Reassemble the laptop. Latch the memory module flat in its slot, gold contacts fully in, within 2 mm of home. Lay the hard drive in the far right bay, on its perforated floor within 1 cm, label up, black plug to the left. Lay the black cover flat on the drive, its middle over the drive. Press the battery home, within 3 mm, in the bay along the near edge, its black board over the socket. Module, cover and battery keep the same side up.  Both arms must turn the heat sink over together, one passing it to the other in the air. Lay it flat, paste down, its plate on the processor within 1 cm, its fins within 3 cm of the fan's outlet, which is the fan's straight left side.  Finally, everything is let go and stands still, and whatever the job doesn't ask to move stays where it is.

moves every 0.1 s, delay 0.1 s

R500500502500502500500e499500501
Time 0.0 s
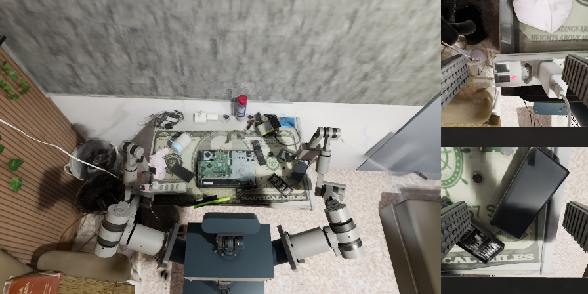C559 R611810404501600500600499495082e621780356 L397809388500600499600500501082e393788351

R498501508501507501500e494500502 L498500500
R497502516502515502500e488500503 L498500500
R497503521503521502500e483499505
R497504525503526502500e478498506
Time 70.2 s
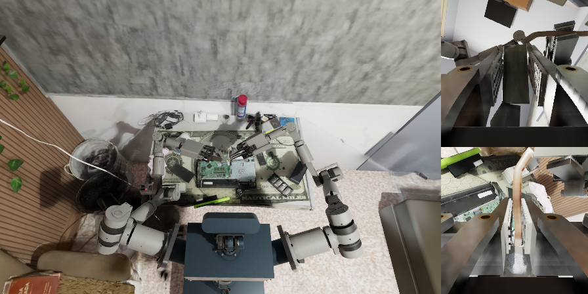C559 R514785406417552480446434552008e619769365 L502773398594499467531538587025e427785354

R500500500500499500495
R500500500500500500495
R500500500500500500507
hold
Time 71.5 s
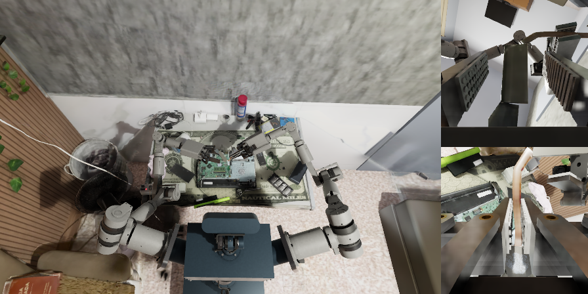C559 R514785406417552479446433552007e618769365 L502773397594499466531538587053e426785354

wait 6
L479507502e488502501
L433520503e460504504
L399526501e439505503
L417518498e449503500
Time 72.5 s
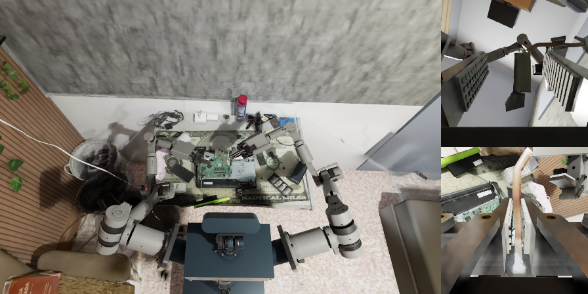C559 R514785406417552479446434552007e618769365 L484778397594498465533537587053e418786355

L464507500e478501499
L493501501
hold
hold
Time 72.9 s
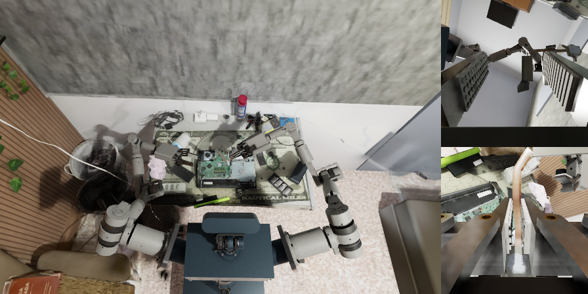C559 R514785406417552479446434552007e618769366 L468782398594498467532538587053e406787356

hold
R499502501500501499500e499501500
R495506505498503497500e494501501
R490511509495506495500e486500502
R485515513492509492500e480500503
R481519515490512490500e473499504
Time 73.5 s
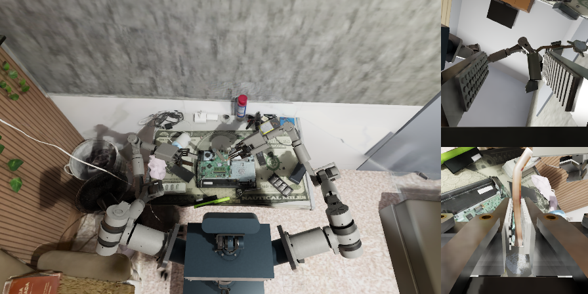C559 R511791410420557482446443562007e612769366 L468782398594498467532538587053e406787356

R478521516489514489500e469498503
R476523515488515487500e465497503
R475525513487517486500e462495502
R474525511488518486500e460494500
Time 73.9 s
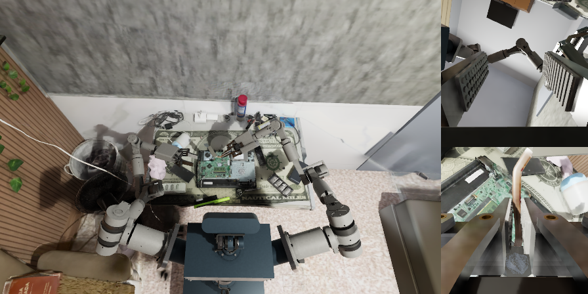C559 R503800416428568489454464581007e600768368 L468782398594498467532538587053e406787356

R476525508488519485500e459493499
R477523504489519486500e459491497
R478521501491518486500e461491495
R480520498492518486500e462489495
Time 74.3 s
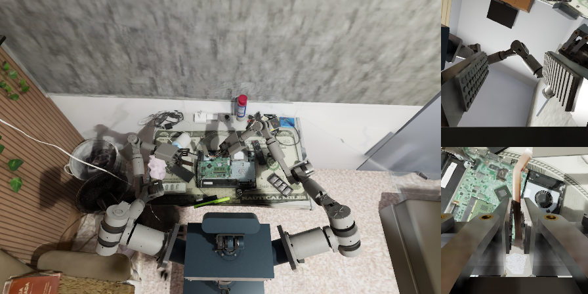C559 R494812420443582495476489596007e583765368 L468782398594498467532538587053e406787356

R483516496494516487500e465489493
R486513494495514489500e468490493
R488510494496513490500e473491493
R491508495498510492500e478492494
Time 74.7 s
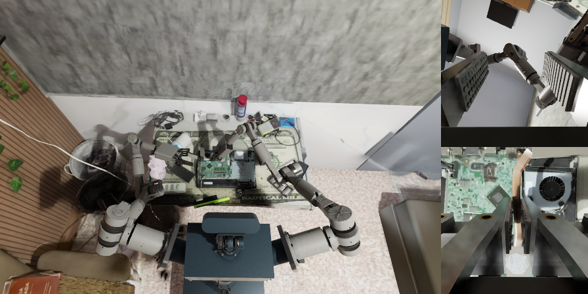C559 R488820419461592500503501600007e568760365 L468782398594498467532538587053e406787356

R493504495499507495500e485495495
R496502497499504497500e491497497
R498500499e496498499
hold
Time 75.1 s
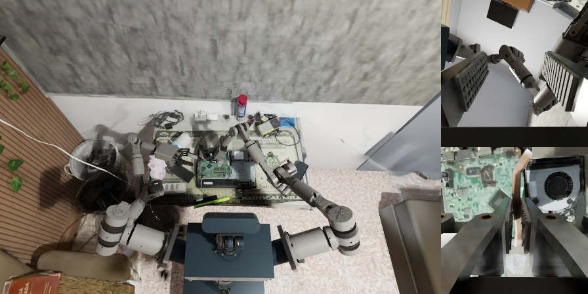C559 R487821418466594501510502599007e563758364 L468782398594498467532538587053e406787356

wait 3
R499501499
R499503499500500499500
R499503499
R499502499e506495507
R499502500500500499500e508493508
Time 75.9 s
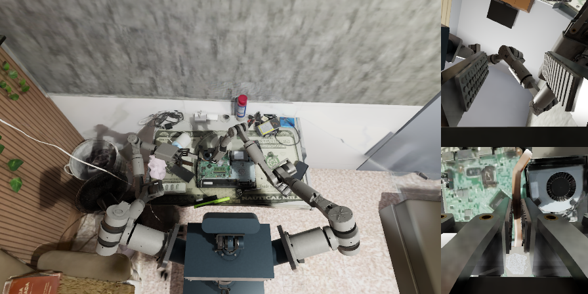C559 R486822418466594501511503599007e562757364 L468782398594498467532538587053e406787356

R501503501
hold
R500502500500501499500
R500502500e504493506
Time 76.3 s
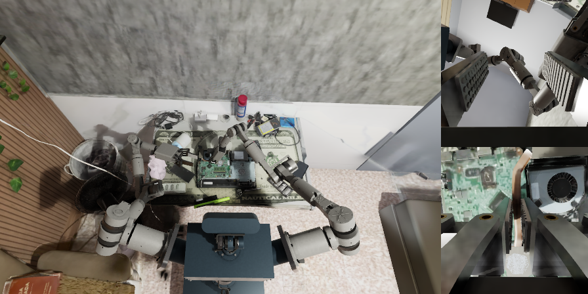C559 R486823418467595502511502599007e564756366 L468782398594498467532538587053e406787356

R499502499e505492507
R502503502
R500502500500500499500
R499502500
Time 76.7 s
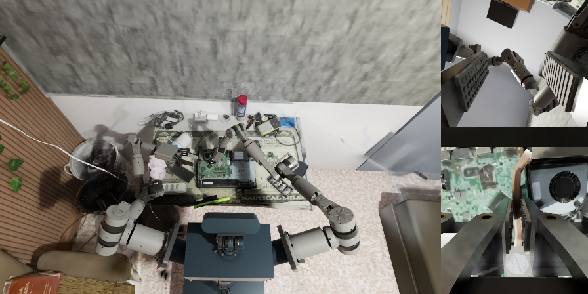C559 R485824418468595502512502599007e565754367 L468782398594498467532538587053e406787356

R499502500500500499500
Re502492505
Re504494505
R502500502
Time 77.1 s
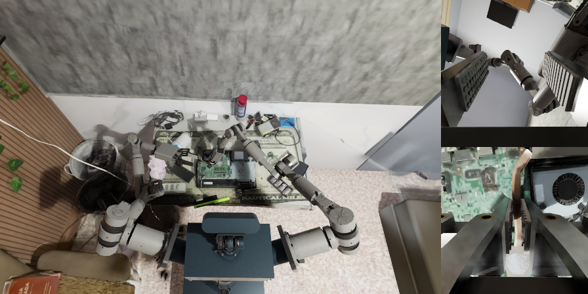C559 R485825417469595501512502599007e565752368 L468782398594498467532538587053e406787356

hold
hold
hold
hold
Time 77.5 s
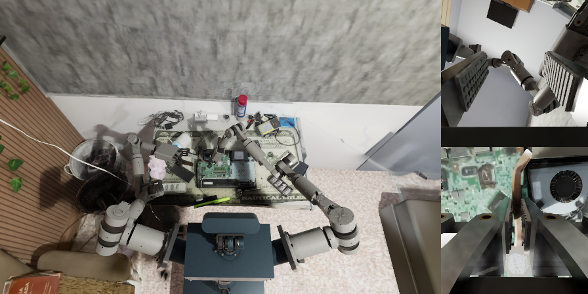C559 R485825418469595502512502599007e565752368 L468782398594498467532538587053e406787356

R500503500500500500490
R501506500
R501504500
R501504500
R500505500
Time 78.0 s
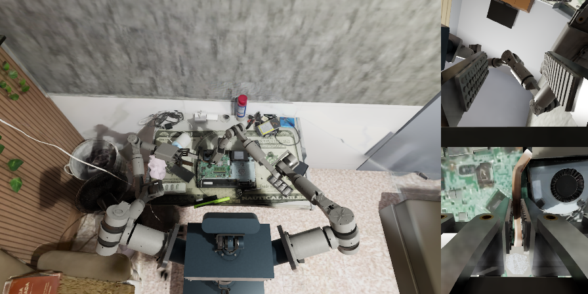C559 R485826418469595502512502599007e565752368 L468782398594498467532538587053e406787356

R500503500500500500515e503495504
R500500500500500500515e503495504
R502500501500499499513
hold
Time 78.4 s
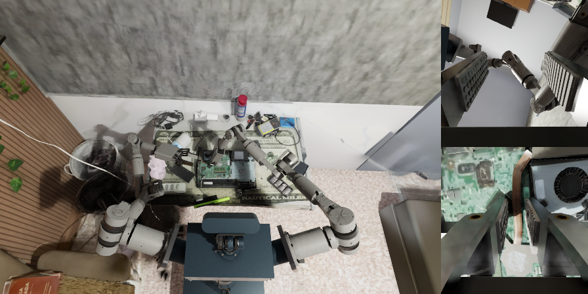C559 R485827417469595501511502599018e566751369 L468782398594498467532538587053e406787356

hold
hold
hold
R500494501
R500488501
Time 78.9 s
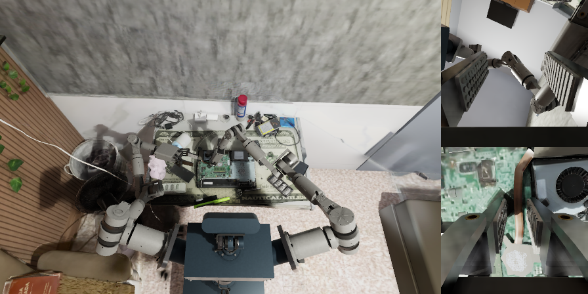C559 R485827417470595501511502599019e566751369 L468782398594498467532538587053e406787356

R500492501
R500493500500500500535
R500489499500500500535
R500493500500500500525e505495505
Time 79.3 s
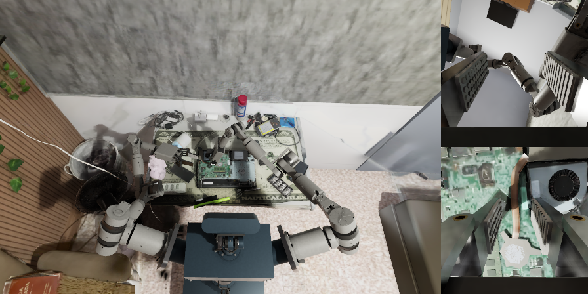C559 R486823418470595502511502599038e566750370 L468782398594498467532538587053e406787356

R499498500500500500507e504496504
hold
hold
hold
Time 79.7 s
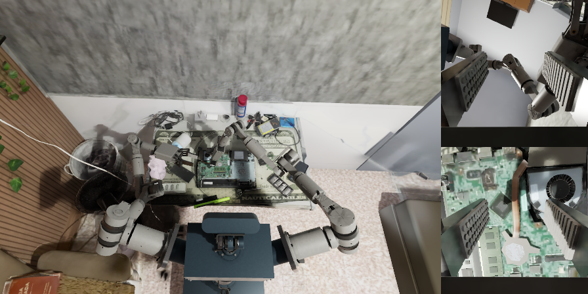C559 R485821418470595501511502599053e567747371 L468782398594498467532538587053e406787356

hold
R502482500e504496504
R507450500e509486510
R508444500e510484511
R504472501e506492506
R500495501
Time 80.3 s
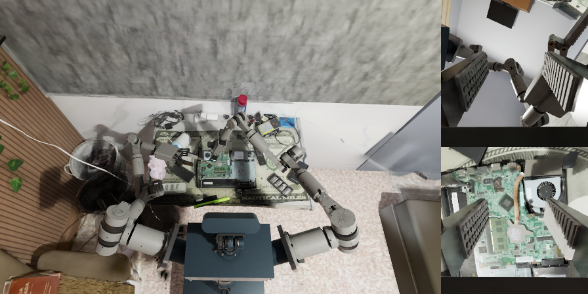C559 R487805418469595502511502599053e569743374 L468782398594498467532538587053e406787356

hold
hold
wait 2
R503498501e505503501
R513494504499501502500e515506504
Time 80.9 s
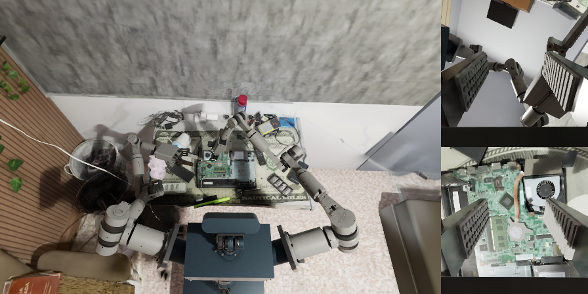C559 R488804418470595502511502599053e571743374 L468782398594498467532538587053e406787356

R527488508498503504500e530511508
R542484510498503505500e542513509
R554482509499503505500e552515509
R565483506499503503500e558514506
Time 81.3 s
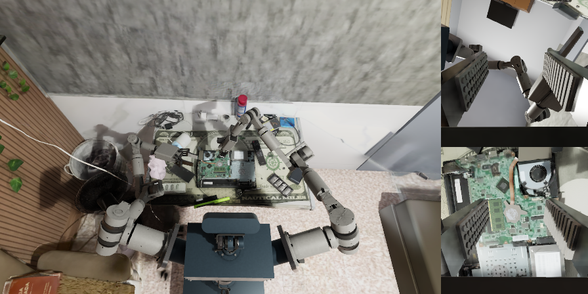C559 R501798420464593500514505599053e584747377 L468782398594498467532538587053e406787356

R572485500e561512502
R575487493501500499500e563511498
R575490487502499497500e561509494
R570494483503498496500e555506492
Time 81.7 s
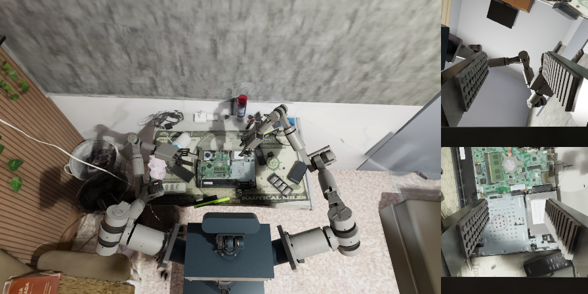C559 R535791415464593500514505599053e611752376 L468782398594498467532538587053e406787356

R559497482502498495500e547503491
R545499485501498495500e534500492
R527500491501499497500e520500495
R510500497e509501497
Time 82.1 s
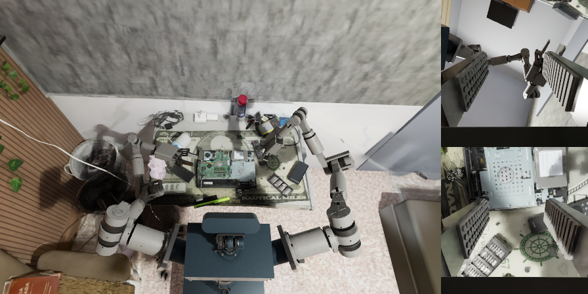C559 R554790409469595501511502599053e626753374 L468782398594498467532538587053e406787356

hold
hold
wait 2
L502501499501500501500e501501499
L505503497505501502500e502500500
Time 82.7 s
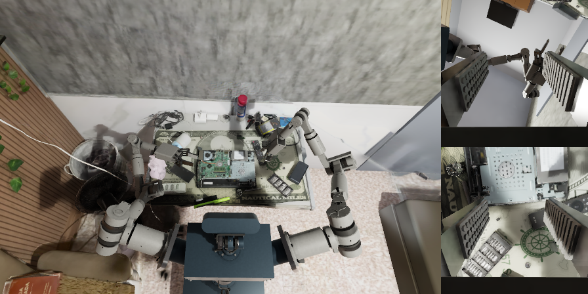C559 R555790408470595501512502599053e628753373 L468782398594499466532538587053e407787356

L509506495509503504500e503498502
L514509493513506505500e504497504
L518511490517508506500e505496505
L520513488520509507500e506496504
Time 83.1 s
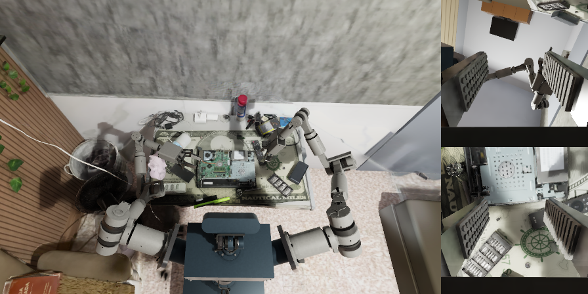C559 R555790408470595501512502599053e628753373 L473785395592509461536525590053e408786357

L521516486524512507500e507495505
L522518484527515507500e509493507
L522519483528518507500e510493507
L522520482530521507500e511492507
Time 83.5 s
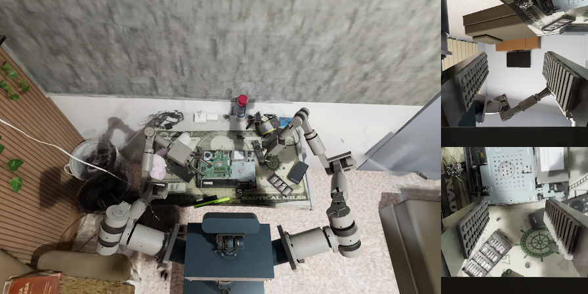C559 R555790408470595501512502599053e628753373 L482792388581535453552494585053e411784359

L521520482532523506500e512492507
L519521482532526505500e513492506
L518522482532529505500e514491507
L516521482531532504500e515491506
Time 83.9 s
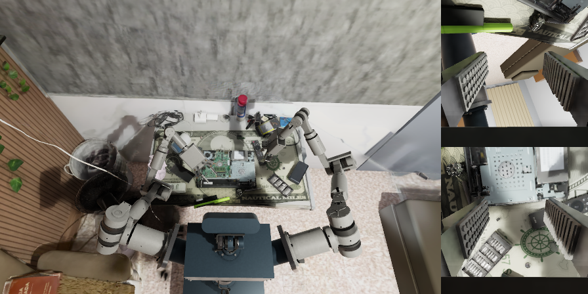C559 R555790408470595501512502599053e628753373 L490801381559564451580464548053e417780362

L514521482530534504500e515491506
L513520483529535504500e515491505
L511519484526536504500e515491504
L510518484524536504500e515491503
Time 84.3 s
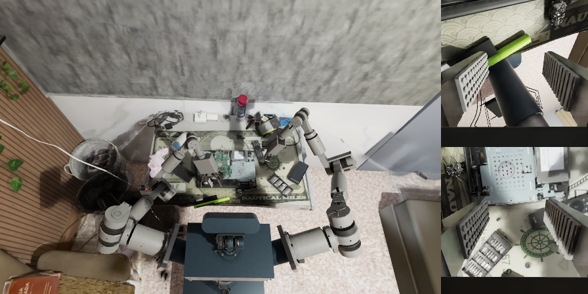C559 R555790408470595501512502599053e628753373 L496810373532587462590459483053e423776364

L508517485522535504500e514492502
L506515487519534504500e513493502
L505514488517533504500e513493502
L504512488515530504500e512494501
